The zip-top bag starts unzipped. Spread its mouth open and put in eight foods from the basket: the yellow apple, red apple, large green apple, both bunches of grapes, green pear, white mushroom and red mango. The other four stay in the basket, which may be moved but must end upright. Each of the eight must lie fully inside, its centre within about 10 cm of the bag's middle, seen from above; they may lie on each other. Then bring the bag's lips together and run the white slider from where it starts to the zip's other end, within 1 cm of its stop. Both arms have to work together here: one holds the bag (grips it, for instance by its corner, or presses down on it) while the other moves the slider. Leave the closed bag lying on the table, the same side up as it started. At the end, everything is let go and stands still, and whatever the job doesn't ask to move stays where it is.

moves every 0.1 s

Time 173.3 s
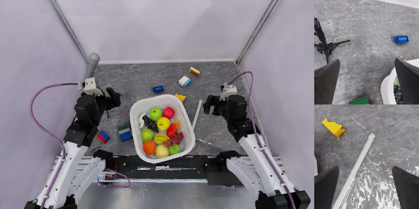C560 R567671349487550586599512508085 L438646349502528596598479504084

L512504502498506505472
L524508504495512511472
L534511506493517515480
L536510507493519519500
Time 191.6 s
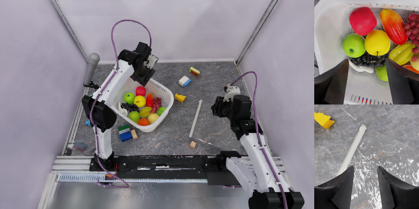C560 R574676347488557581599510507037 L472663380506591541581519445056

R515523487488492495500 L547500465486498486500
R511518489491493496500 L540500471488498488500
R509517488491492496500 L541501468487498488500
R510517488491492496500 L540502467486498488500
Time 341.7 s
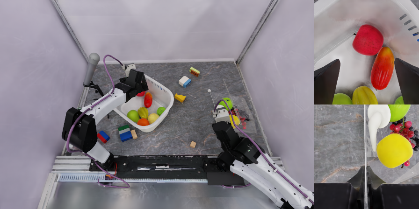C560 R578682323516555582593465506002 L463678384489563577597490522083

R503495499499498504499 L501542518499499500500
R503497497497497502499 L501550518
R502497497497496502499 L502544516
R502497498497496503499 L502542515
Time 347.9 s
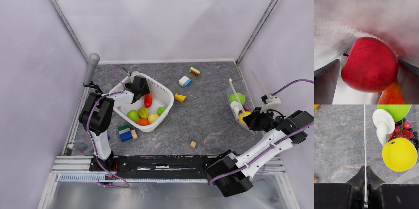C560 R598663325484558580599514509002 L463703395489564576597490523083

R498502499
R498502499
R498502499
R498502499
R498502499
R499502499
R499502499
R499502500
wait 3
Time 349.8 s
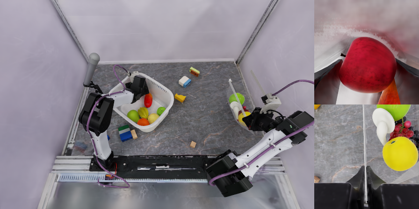C560 R598663325485558580599515508002 L463702394489564576597490523074

R485512499500500491499 L500460486
R486513499500500491499 L501453484
R490510500500500493499 L502460486
R492508500500500494499 L504462487498501501490
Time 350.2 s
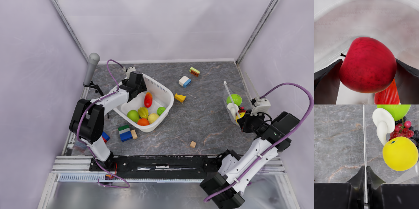C560 R593667324490559580599506508002 L461688391488562577597489523074

R493508500500500495499 L508463486498502501490
R493508500500500495499 L509459484498503500490
R495506500500500496499 L509466487498503500490
R496506500500500496499 L511464487499506499490
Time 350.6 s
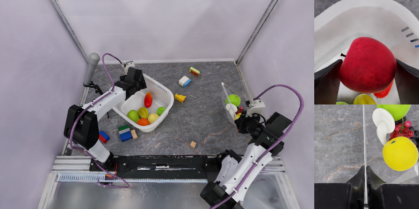C560 R591669324493559581600501508002 L462676387490562578597489522074

R496506500500500496499 L513465486499509499490
R495507500501500496499 L517463482499513499490
R496506500500500496499 L518467485500513498490
R496506500500500496499 L522465485500515498490
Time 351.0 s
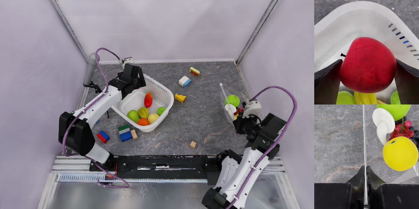C560 R590670324495559581600498508002 L463666383496561579598487515074

R496506500500500496499 L526465485500517498490
R496506500501500496499 L529465484500518499490
R495507500501500495499 L538466483501522498490
R495507500501500495499 L543469482502525497490
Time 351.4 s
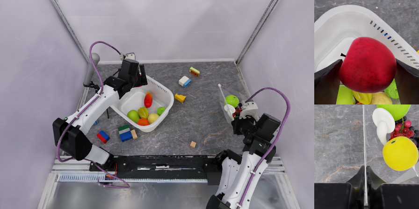C560 R588672324497559581599494508002 L470656379508559580599484502074

R496505500500500496499 L537479486501521498490
R497504500500500496499 L542486488501523498490
R496503500501500496499 L547490489502525497490
R497503500501500496499 L542491492502522497490
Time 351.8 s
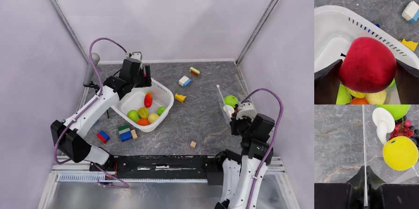C560 R587674324499559581599491508002 L478652376523558578597483484074

R497503500501500496499 L548492493504524496490
R497502500501499496499 L553491496505525495490
R497502500501499496499 L551492498506522495490
R496502500501499496499 L556495497506524495490
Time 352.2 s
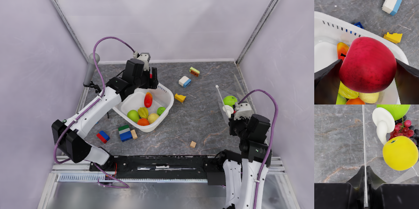C560 R586674324501559581599488507002 L488651373538555574592481467074

R496502500501499496499 L559497498506525495490
R497502500501499496499 L553498499505523495490
R497502500501499496499 L557499497505525495490
R496502499501499496499 L559497496506526494490
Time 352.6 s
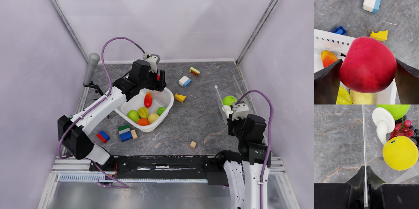C560 R585675324503559581599486507002 L499652371552553567585479451074

R497502499501499496499 L554494496506523494490
R497502499501499496499 L557495493506526493490
R497502499501498496499 L559496491507528493490
R497501500501498496499 L550495493506523493490
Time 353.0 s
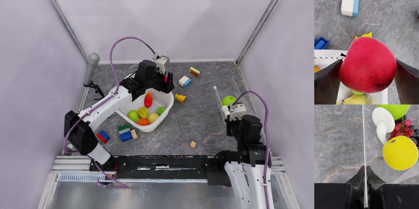C560 R584676324505559581598483507002 L511653369565549558573478436074

R497502500502498496499 L553497490507525493490
R496502500502498496499 L555498488507527493490
R497501500502498496499 L547496491507524493490
R497501500502499496499 L551499488506526493490
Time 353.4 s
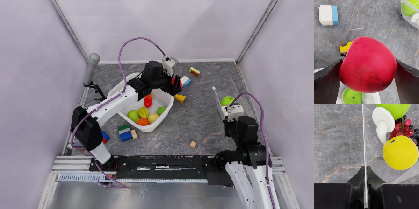C560 R583677323506558581598480507002 L520654367575545548561478424074

R496501500502499496499 L553501484507528493490
R497500501502499497499 L546498487506524493490
R497500501502499497499 L550500483506526493490
R497500501502498497499 L551502481506528493490
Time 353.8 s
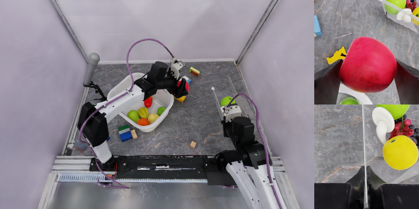C560 R582678323508558581597477507003 L531657364585541533544478413074

R497500501502498497499 L544498485506524493490
R496501501502498497499 L548502482506526493490
R496501501502498496499 L549504479506528493490
R497500501502498497499 L542501483506524493490
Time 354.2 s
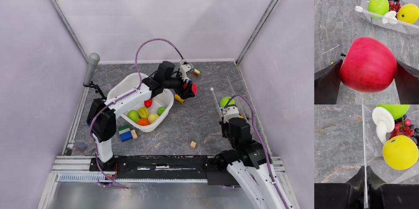C560 R581679323509558581596475507003 L541658362591537518527480406074

R496500501502499496499 L545504480506526493490
R496500501502499497499 L543506478505526493490
R496500502502499497499 L540502481505524493490
R497499503502499498499 L538505480504523494490
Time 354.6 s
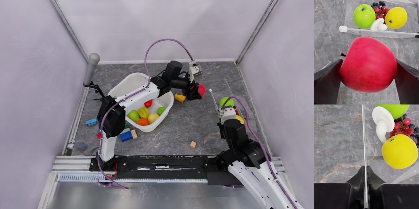C560 R580681323511558581595471508003 L551659359595532503509483402074

R497498503 L533507480504522495490
R496498503502499498499 L530506481503520495490
R496498503502499498499 L526509481502519497490
R497498504502499498499 L522512480501517498490
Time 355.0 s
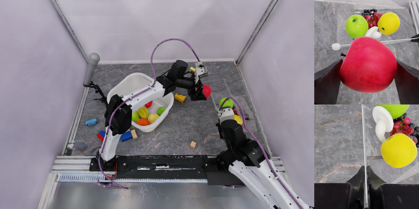C560 R579681322512558581595469508003 L558658357596528493497487401074

R497496504503499499499 L518511482500515499490
R496498504503499498499 L514511484499512499490
R494499504503499497499 L510510485499510500490
R493501504503499495499 L509510487498509500490
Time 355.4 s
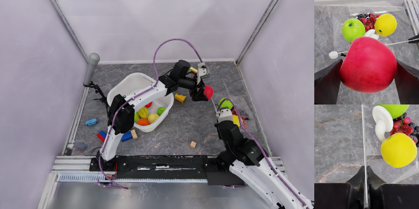C560 R579682322514557581594466508003 L560658356595528489492488401074

R492501505503499495499 L508510487498508500490
R494499505504499497499 L509510488498508500490
R495497506504499499499 L507510489498507500490
R496494506504499501499 L505508492499505500490
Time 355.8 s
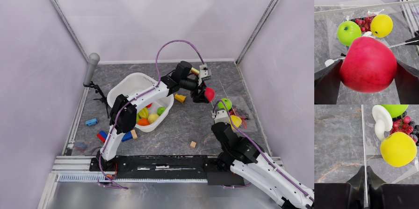C560 R578684322516557580592462508003 L562661354595527483486487402074

R496494506504499501499 L501503495
R496494506504499501499 L500498499
R496494506504499501499 L499497501
R496494506504499502499 L499497502
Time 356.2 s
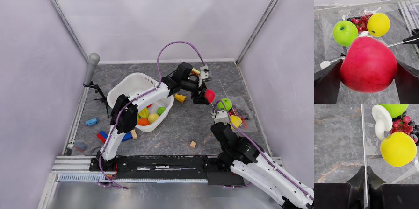C560 R578684321517557580592462508003 L562662353594527481484486402074

R496494507504499502499 L499497502
R496494506504499502499 L499497502
R496493507504499502499 L499497502
R496493507504499502499 L499497502
R496493507504499502499 L499497501
R496493507504499502499 L500497501
R496493507504499502499 L500497501
R497493504504499502499 L500497501
R498493502504499502499 L500497501
R500493499504499502499 L500497501
R502493497504499502499 L500498501
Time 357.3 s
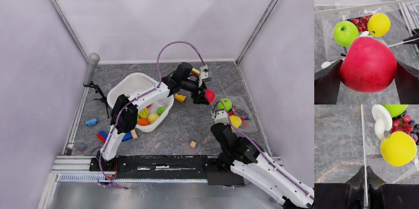C560 R578685321516557580592462509003 L562662353594527481484486402073

R502493499504499502499 L500497501
R501492501504500502499 L500498501
R500492503504500502499 L500498501
R500492503504500501499 L500498500
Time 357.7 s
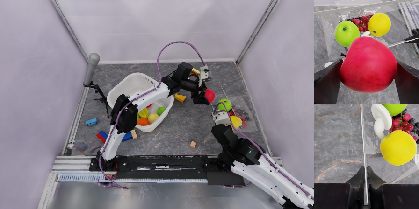C560 R578685320516557580592462509003 L562662353594527481484486402073

R500492504504500501499 L500498500
R500492504504500501499 L500498500
R500492504504500502499 L499498500
R500492504504500502499
R500492504504500502499
R499492504504500501499
R499492504504500501499
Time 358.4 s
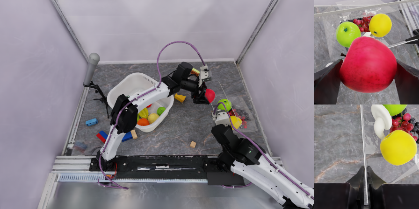C560 R578685320516558580592462509003 L562661353594527481484487402073

R499492504504500502499
R500492504504500501499
R500492504504500501498 L500502500
R499492504504500501498 L500504500
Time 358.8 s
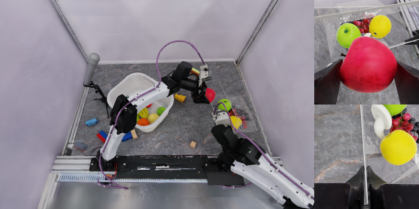C560 R578685320516557580592462509003 L562660353595527481484488402073

R500492504504500501499 L500505500
R500492504504500501498 L500505500
R500492505504500501498 L500504500
R500492505504500501498 L500504500
R499492505504500501498 L511509495498498501490
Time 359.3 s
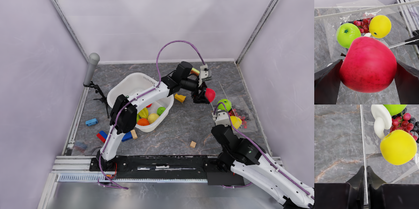C560 R578685320516557580592462509003 L562660353595527482484488402073

R499492505504499501498 L522514490497496501490
R499492505504499501498 L532518487497495501490
R499492505504500501498 L539523484496495501490
R499492505504499501498 L540528489496496502490
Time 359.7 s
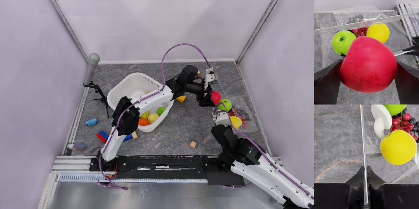C560 R578685319516558580592462509003 L569661348595526484486488402073

R499492505504499501498 L540528498496496502490
R499492505504500501498 L528518505498496501490
R499492505504499501498 L524513506499496500490
R499492505504499501498 L520512502499497500490
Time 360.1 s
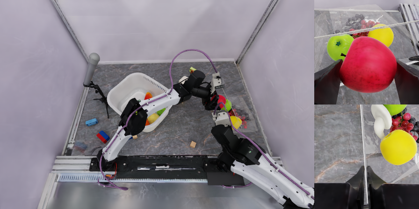C560 R578685319516558580592462509003 L577666347595527486489486402073

R499492505504499501498 L523512500
R499492505504499501498 L519515499
R498492505504499501498 L518517498
R498492504504498501498 L516515498
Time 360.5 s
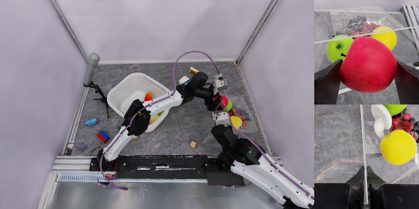C560 R579685320516557580592462508003 L581669347595527487490486401073

R498493504504498501498 L516512498
R498493504504498501499 L515512498
R498493505503499501498 L516512498
R498493505503498501498 L516512497
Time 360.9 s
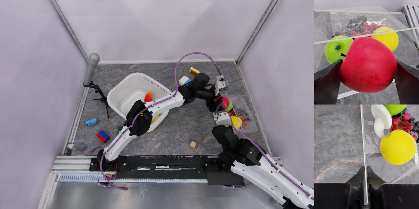C560 R579684319516557581592463507003 L583671347595527487490486401073

R498494504502498500499 L515511498
R497494504502498500499 L513509497
R496495504502498500499 L510508498
R496495504 L509507498
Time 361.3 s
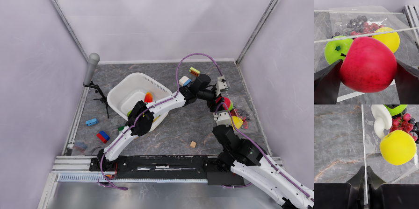C560 R579684319516557581592462508003 L584672347595527487491486401073

R497495504 L509506498
R497495504 L509506498
R497495504 L507506498
R497496503 L505505498
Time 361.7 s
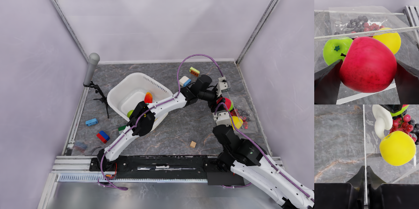C560 R579684320516557581592461509002 L586673347595528487491485402073

R497496503 L502501499
R497496503502500502499 L501498500
R497496503502500502499 L500497500
R497496503502500502499 L500497501
R497496503502500502499 L500497501
R497496503502500502499 L500497500
R498496502502500502499 L500497500
R498496502502500502499 L500497500
R498496502502500502499 L500497500
R498496502502500502499 L500498500
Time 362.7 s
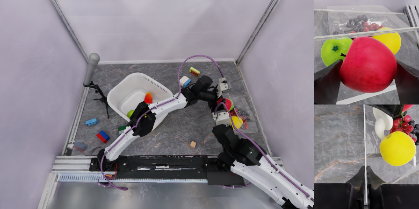C560 R579684320516557581592461509002 L586674346595528487491485402073

R498497502 L500498500
R498497502 L500498500
R498497501 L500498500
R499497501
R499497501
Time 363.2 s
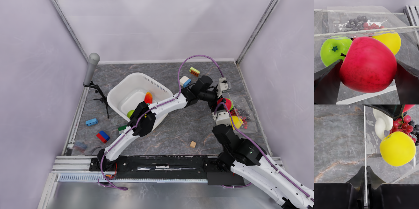C560 R579684320516556581592462509002 L586674346595528487491485402073

R499498501
R499498500
hold
hold
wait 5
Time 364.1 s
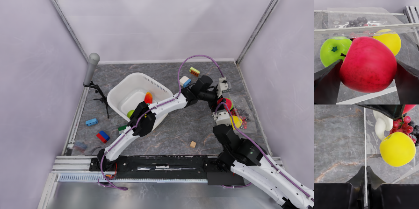C560 R579683320515556582592462508002 L586674346595527487491485402073

hold
L499500500500500500514
L499500500499500500511
L499499500500500500511
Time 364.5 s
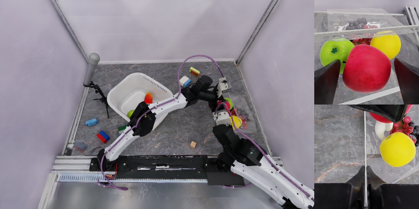C560 R578683320515555582592463509002 L586673346596527487490486402082

hold
R502501500 L499502500
R502501500 L499502500
R502501500 L499502500
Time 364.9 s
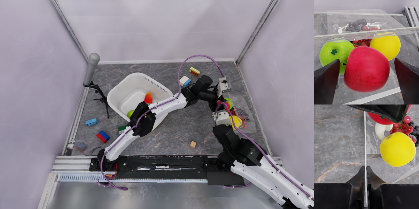C560 R578683320514556582592463509002 L586673346596526487490486402083

R502501500 L487492503
R502500500 L476483505
L463479506
L454471507
L452470512
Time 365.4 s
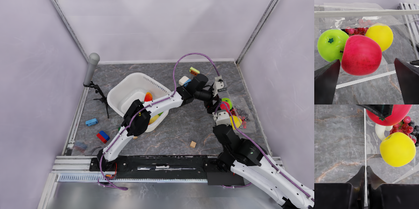C560 R578683320514556582592463509002 L578669346595529486491482402083

L452474513502500499500
L453481510
L452488506501501502500
L464495502
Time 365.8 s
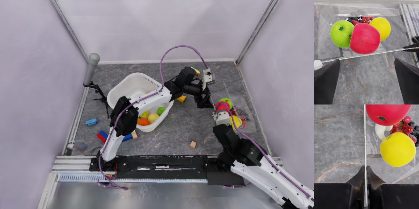C560 R578683320514556582592463509002 L564662349595527488492484402083

L462496501499499506500
L458499498498497510500
L449504496495495515500
L457504498496495513500
